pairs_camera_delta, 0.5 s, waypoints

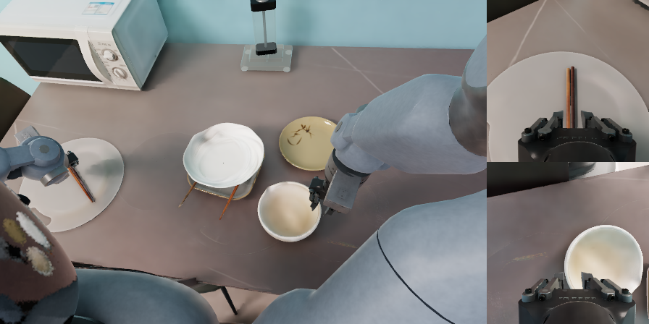R 176 113 783, -5 49 87, -91 -38 16, 25. L -525 20 1017, -28 10 96, 75 -59 28, 27. Camera 858, -11 -54 -84

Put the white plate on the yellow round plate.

R: position x=-13 y=-13 z=+13 rotation rx=+1.9 ry=-3.0 rz=+1.2 grip=+1 | L: position x=+0 y=+0 z=+0 grip=+1
